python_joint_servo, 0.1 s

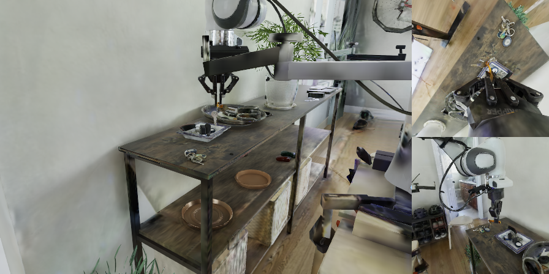R joints 10 11 -9 -127 1 139 53, 549 10 141, 1 -1 -100, 79 61 0, 10. Camera 68 758 322, 55 -77 -32, -82 -58 0
arm.servo_j([0.180, 0.185, -0.163, -2.221, 0.010, 2.434, 0.917])
arm.gripper.move(0.010)

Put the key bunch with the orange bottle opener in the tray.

arm.servo_j([0.124, 0.307, -0.158, -2.075, 0.056, 2.399, 0.786])
arm.gripper.move(0.000)
